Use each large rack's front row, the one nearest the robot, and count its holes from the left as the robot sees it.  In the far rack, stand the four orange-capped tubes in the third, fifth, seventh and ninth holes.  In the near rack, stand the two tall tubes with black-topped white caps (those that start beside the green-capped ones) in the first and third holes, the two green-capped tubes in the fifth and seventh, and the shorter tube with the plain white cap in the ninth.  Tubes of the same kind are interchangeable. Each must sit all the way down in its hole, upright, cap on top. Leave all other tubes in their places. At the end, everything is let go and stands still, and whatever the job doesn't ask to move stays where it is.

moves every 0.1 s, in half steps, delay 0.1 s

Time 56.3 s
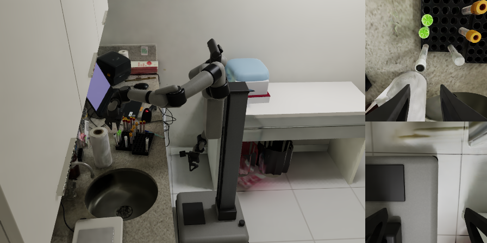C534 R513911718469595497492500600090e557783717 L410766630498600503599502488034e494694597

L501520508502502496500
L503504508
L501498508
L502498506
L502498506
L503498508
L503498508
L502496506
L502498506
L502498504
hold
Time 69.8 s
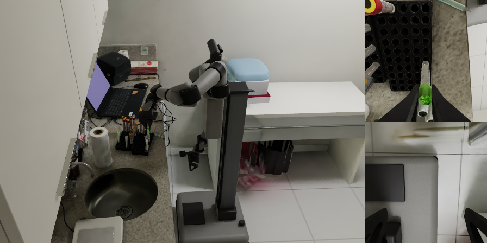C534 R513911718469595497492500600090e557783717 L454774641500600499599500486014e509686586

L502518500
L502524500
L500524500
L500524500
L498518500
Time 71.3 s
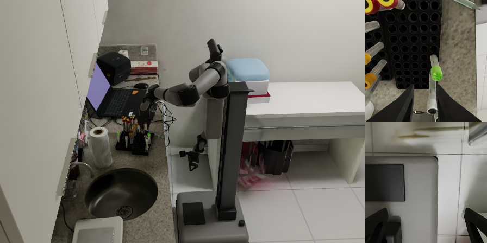C534 R513911718469595497492500600090e557783717 L447773640499600499599501487025e506687588

L402494519496502498500
L404502521
L404502523496504498500
L414500520
L430500521496504498500
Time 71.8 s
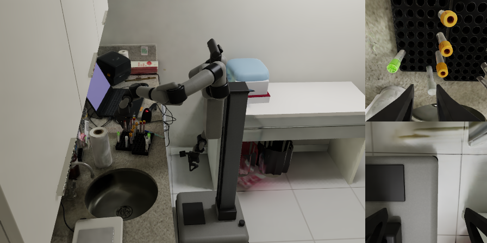C534 R513911718469595497492500600090e557783717 L420771641498600495599501488025e493692599

L455512517496502498500
L473520514496502498500
L493522512
L500516506
L502506504
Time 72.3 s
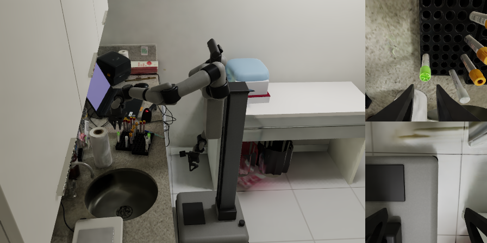C534 R513911718469595497492500600090e557783717 L411775644499600492599500487025e487697607

hold
L502496504
L502496502
L500496502
L500496502
L500496502
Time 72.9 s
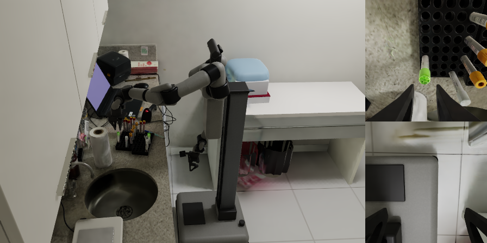C534 R513911718469595497492500600090e557783717 L411775644499600492599500487025e487698607

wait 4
L500508500
L500518502
L500526500
L502530500
L500524498
L498520498
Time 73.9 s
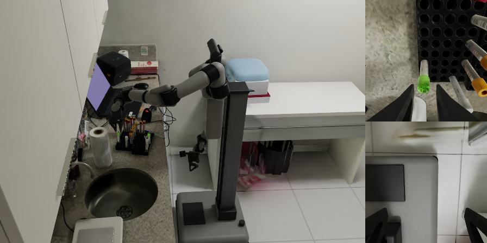C534 R513911718469595497492500600090e557783717 L411779644500600492599499487025e486699608

L498516498
L498512498
L500508500502500502484
L498506500502500502484
L500504500500500500492
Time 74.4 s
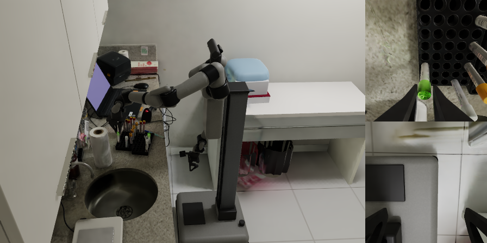C534 R513911718469595497492500600090e557783717 L411781644500600493599499487016e486701608

L502504500
L502504498
L502504498
L500496500500500500506
L500490500
L500476500
L500462502
L500446504
L500436504
L502430502
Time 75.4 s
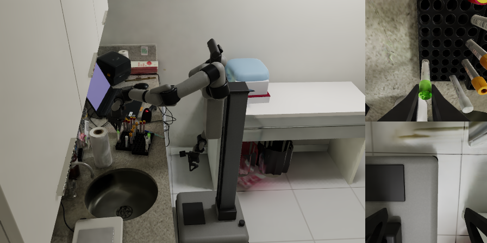C534 R513911718469595497492500600090e557783717 L411777645500600492599499486014e487698607

L506424500
L532414500502500500500
L558406500
L582430500502498502500
L600460498502496500500
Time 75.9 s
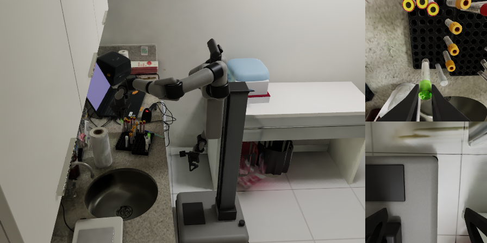C534 R513911718469595497492500600090e557783717 L417761647500600495599499484014e491689604

L608484498
L605490496502496502500
L598504501504498504500
L594522501
L570546497502496500500
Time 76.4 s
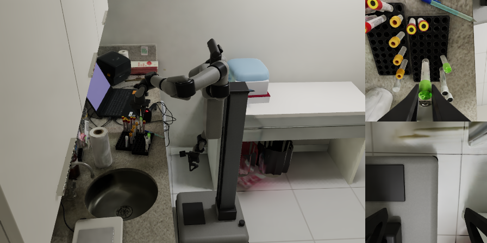C534 R513911718469595497492500600090e557783717 L446759649500600498599500484014e504681592

L542556499504498498500
L520554496
L514546497
L504526500
L498516498
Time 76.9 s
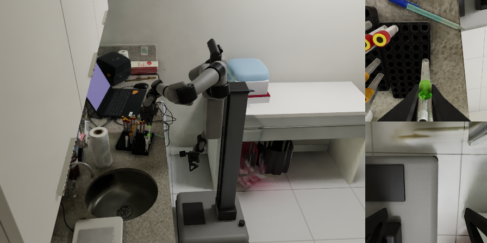C534 R513911718469595497492500600090e557783717 L455771649501600500599499485014e505686589

L498506500
L496500498
L496498498
L496498498
L496498498
L496498496
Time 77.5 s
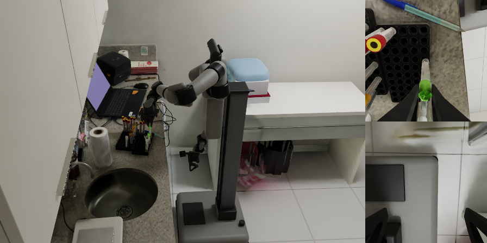C534 R513911718469595497492500600090e557783717 L455774649501600500599499485014e504687589

L496498498
L498498498
hold
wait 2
L500504500
L498508498
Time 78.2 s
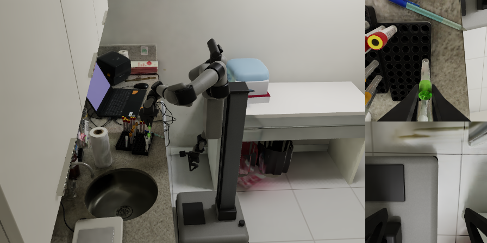C534 R513911718469595497492500600090e557783717 L455774649501600500599499486014e504688589

L500518498
L500524500
L502526502
L502526502
L502520500
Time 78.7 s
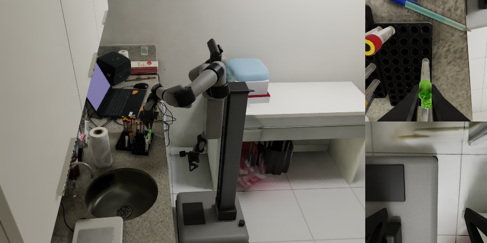C534 R513911718469595497492500600090e557783717 L455778648500600499599500486014e503690589

L502516500
L498506500500500500514
L500504500500500500513
L500490500500500500508
L500482500
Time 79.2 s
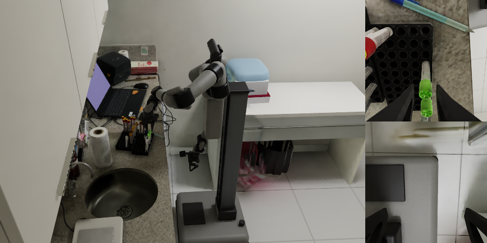C534 R513911718469595497492500600090e557783717 L455781648500600499599500486025e502692589

L498456500
L498436498
L456440479
L421460458
L398482442500498500509
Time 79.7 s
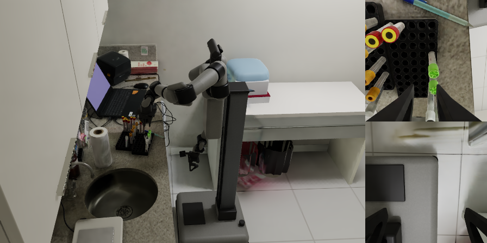C534 R513911718469595497492500600090e557783717 L452772648500600499599500485025e504687589

L402492446500498498509
L417500460500500498506
L432504469
L455514483
L469520488498502496500
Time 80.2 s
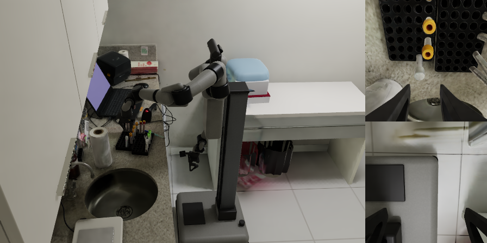C534 R513911718469595497492500600090e557783717 L426770633498600498599502487034e500690592

L492522499
L502520506
L504508506
L502504502
hold
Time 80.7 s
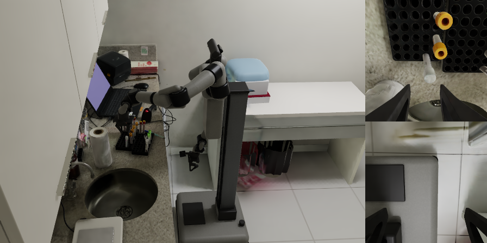C534 R513911718469595497492500600090e557783717 L423774632499600497599500487034e497693593

hold
L504510502
L504520504
L504526504
L502528502
L500524500
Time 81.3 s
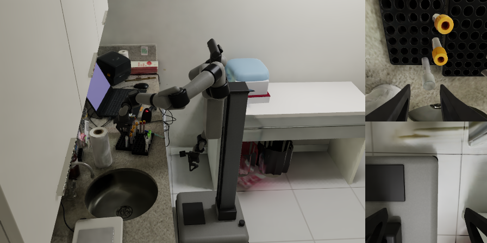C534 R513911718469595497492500600090e557783717 L423777633500600497599499486034e497694593

L500518500
L500512502
L500508502
L500506502500502500475
L500504500500502500475
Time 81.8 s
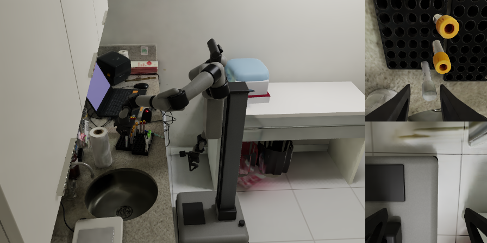C534 R513911718469595497492500600090e557783717 L423781632500600497599499487028e496696594

L500502502500502500487
L500502502500500500495
L500502502500500500495
L500500500500500500495
L500494500500500500505
L500486500
L500474502
L502464502
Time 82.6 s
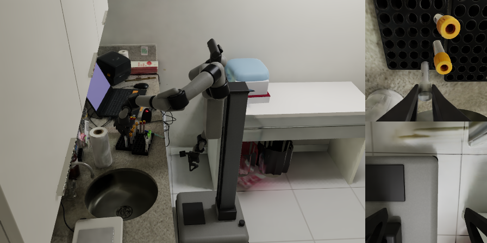C534 R513911718469595497492500600090e557783717 L423781633500600497599499486015e496696594

L500444502
L502436500
L500426500
L500420500
L511404509
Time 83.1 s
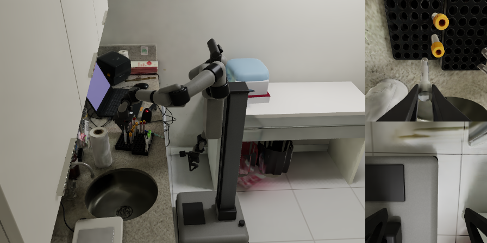C534 R513911718469595497492500600090e557783717 L423771633500600497599499486015e497691594

L523392516500500502500
L555424540
L584464559500498504500
L601492570500500502500
L599496566498500502500
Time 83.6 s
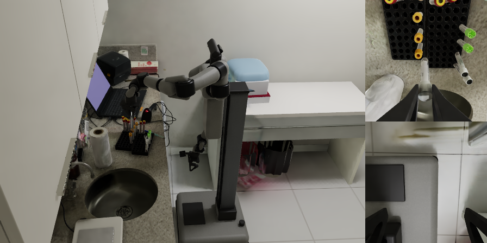C534 R513911718469595497492500600090e557783717 L432754641498600497599502486015e504681593

L588506561498500506500
L586524561e486518503
L567552543500500502500e474538502
L546570534
L521564514
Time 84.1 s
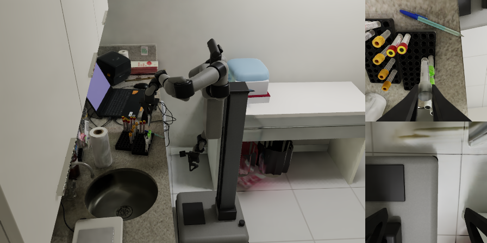C534 R513911718469595497492500600090e557783717 L455762656495600496599505486015e502683594

L515550511
L504528506
L502518500
L498506498
L498502498
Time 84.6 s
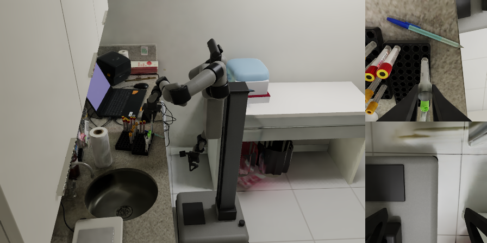C534 R513911718469595497492500600090e557783717 L457773658496600496599504485015e498690594

L498498498
L498498496
L498496498
L498496498
L498498498
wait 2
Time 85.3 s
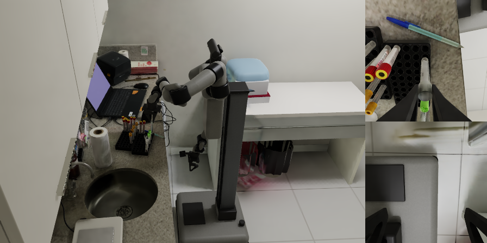C534 R513911718469595497492500600090e557783717 L457773658495600496599504485015e498691594

hold
L498504498
L498510496
L500518498
L504524500
L504526502
L502524504
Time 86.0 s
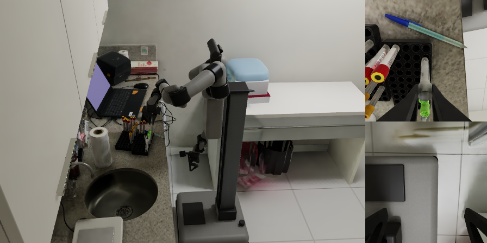C534 R513911718469595497492500600090e557783717 L457776657495600496599504486015e497693594

L502520502
L502516502
L500508502
L500504502
hold
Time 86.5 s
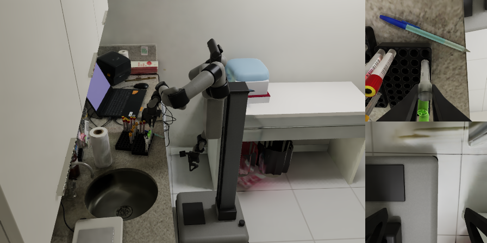C534 R513911718469595497492500600090e557783717 L457780657495600496599504486015e496695594

hold
hold
L502500502500500500514
L502500502500500500512
L502490502500500500507
L502480502
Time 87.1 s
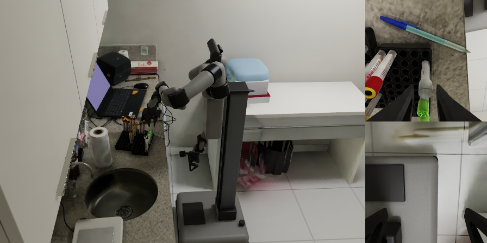C534 R513911718469595497492500600090e557783717 L457780658495600496599504486026e496695594

L502460502
L504442500
L502414498498500500535
L502400494498500500535
L500404498500500502522
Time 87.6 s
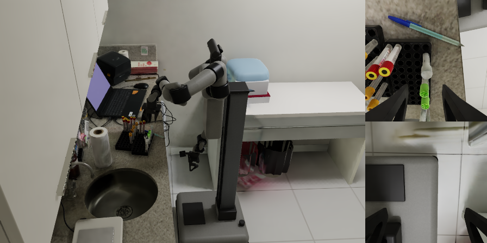C534 R513911718469595497492500600090e557783717 L457769658495600495599504485048e499689594

L502418498
L508444499
L508458501
L508478501
L508488503
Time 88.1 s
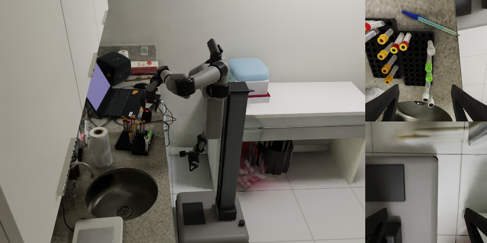C534 R513911718469595497492500600090e557783717 L456755657493600495599506486060e504679594

L508492501
L508492501
L508494501
L508494503
L506494502
L504494502
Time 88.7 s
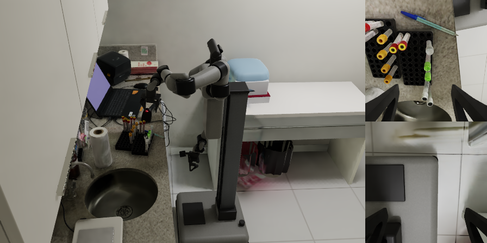C534 R513911718469595497492500600090e557783717 L456754658494600495599505486060e504679594

hold
hold
hold
hold
hold
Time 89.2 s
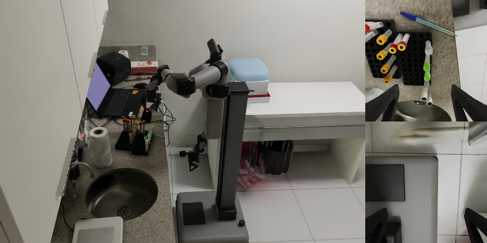C534 R513911718469595497492500600090e557783717 L457753658494600495599505486060e504679594

hold
hold
hold
hold
hold
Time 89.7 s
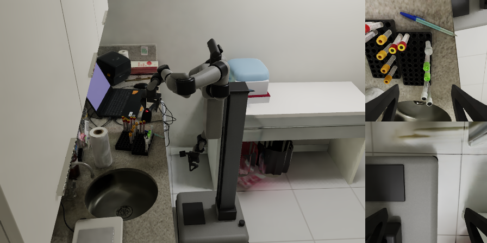C534 R513911718469595497492500600090e557783717 L457753658494600495599505486060e504678594

hold
hold
hold
hold
hold
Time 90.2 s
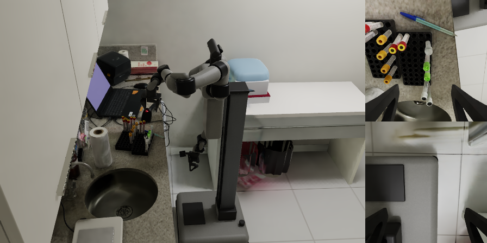C534 R513911718469595497492500600090e557783717 L457753658494600495599505486060e504678594

done
